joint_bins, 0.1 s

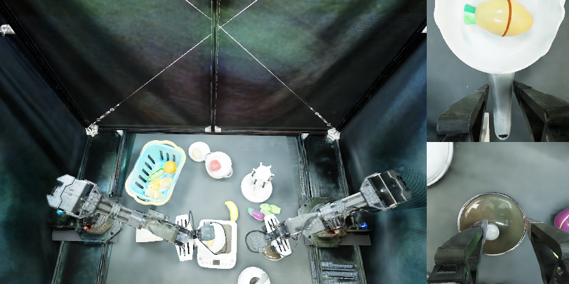R joints 18 -18 53 1 40 -2, -83 -224 60, -9 23 -97, 94 34 -1, 44. L joints -17 6 17 7 56 -30, -92 82 111, 4 -21 -98, -99 -16 -1, 30. Camera -233 3 1240, 44 0 -90, 1 -100 1

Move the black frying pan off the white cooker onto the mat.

118 140 110 129 133 124 255 115 125 127 131 134 114 0
